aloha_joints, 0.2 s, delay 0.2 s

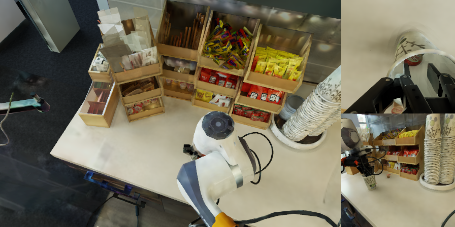R joints 71 -61 -75 -151 -69 117 30, 430 -12 88, 17 4 -99, -26 97 -1, 31. Camera 133 -9 841, 48 18 -86, 34 -94 -1
[1.245, -1.056, -1.301, -2.628, -1.201, 2.042, 0.523, 0.36]

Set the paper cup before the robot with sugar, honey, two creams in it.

[1.240, -1.071, -1.302, -2.630, -1.201, 2.039, 0.510, 0.35]
